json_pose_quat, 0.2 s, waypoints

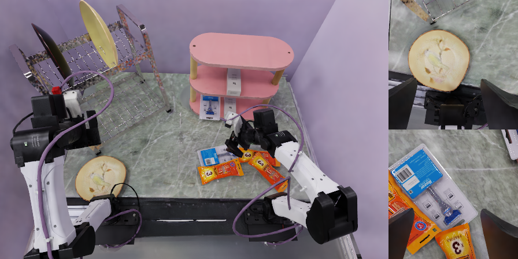R 262 -160 143, 40 65 -65, 90 -42 14, 80. L 174 337 316, 62 11 -78, 17 -99 0, 77. Camera -172 13 941, 52 -2 -85, -1 -100 2
{"right": {"position": [0.262, -0.160, 0.143], "rotation": [0.170, -0.750, -0.510, -0.385], "gripper": 0.080}, "left": {"position": [0.174, 0.337, 0.316], "rotation": [0.029, -0.939, -0.080, -0.332], "gripper": 0.077}}

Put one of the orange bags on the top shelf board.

{"right": {"position": [0.224, -0.151, 0.121], "rotation": [0.237, -0.682, -0.612, -0.323], "gripper": 0.082}, "left": {"position": [0.174, 0.337, 0.315], "rotation": [0.028, -0.940, -0.081, -0.331]}}
